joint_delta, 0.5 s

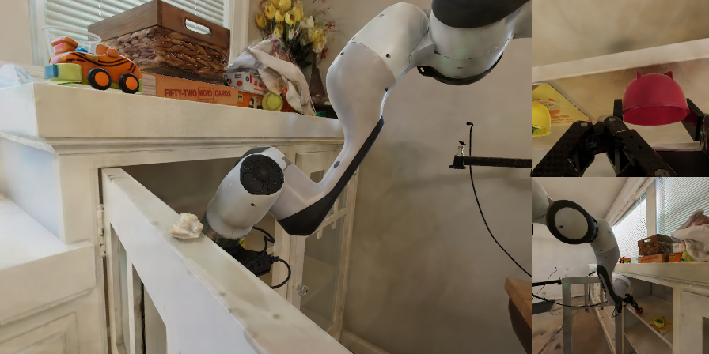R joints -18 61 25 -88 -115 146 119, 769 13 -349, 62 -32 -72, 46 89 0, 57. Camera 381 489 -31, 41 -89 -18, -90 -43 6

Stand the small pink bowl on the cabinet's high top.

R472239531179493471630460
